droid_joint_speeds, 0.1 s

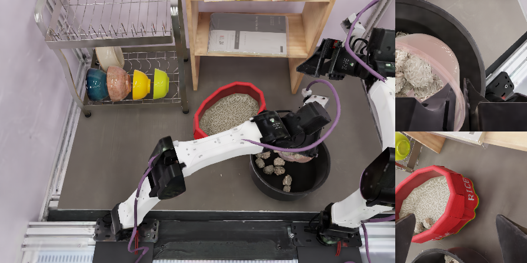R joints -9 90 86 -33 -44 7, 421 -245 275, 66 61 -43, 36 -77 -53, 85. L joints -70 126 125 -43 -6 -41, 197 -244 196, 34 -64 -69, -53 -74 43, 6. Camera -160 36 950, 48 5 -88, 3 -100 -4

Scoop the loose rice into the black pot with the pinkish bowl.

[0.00, 0.00, 0.00, 0.00, 0.00, 0.00, 0.00, 0.10, -0.17, -0.91, 0.87, 0.29, -0.50, 1.00]
